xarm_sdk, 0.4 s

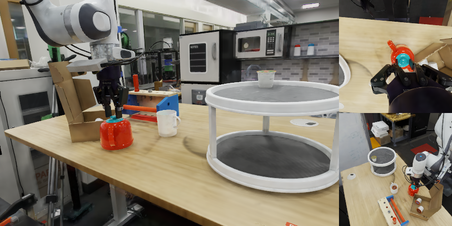R 473 102 105, -2 -1 -100, 0 100 -1, 45. Camera -15 -446 288, 80 54 -26, 54 -84 -6
arm.set_servo_cartesian([473.1, 102.2, 105.1, -179.5, -1.2, -179.9])
arm.set_gripper_position(427)

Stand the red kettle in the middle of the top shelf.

arm.set_servo_cartesian([440.5, 78.7, 135.2, -180.1, -0.8, -158.7])
